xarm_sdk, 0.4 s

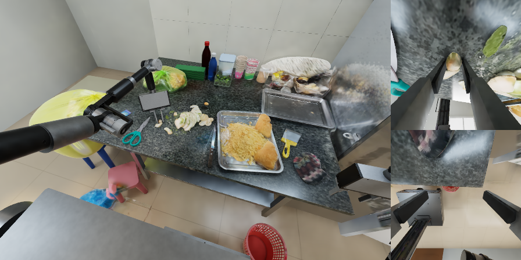R 463 -424 103, 3 -2 -100, 2 -100 2, 82. L 691 393 15, -30 -22 -93, 59 -81 0, 22. Base. Head 16 50. Camera 141 20 658, 63 19 -75, 28 -96 0
right.set_servo_cartesian([463.5, -424.4, 103.3, 179.1, -1.8, 1.3])
right.set_gripper_position(850)
left.set_servo_cartesian([691.1, 393.3, 14.7, -179.9, 21.8, 36.1])
left.set_gripper_position(233)
base.move(0.0, 0.0, 0.0)
head.move(16.0, 49.8)

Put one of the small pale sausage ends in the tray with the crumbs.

right.set_servo_cartesian([463.3, -424.4, 103.5, 179.1, -1.8, 1.3])
left.set_servo_cartesian([691.1, 393.2, 14.7, -179.9, 21.9, 36.1])
left.set_gripper_position(122)
base.move(-0.2, 0.0, 0.0)
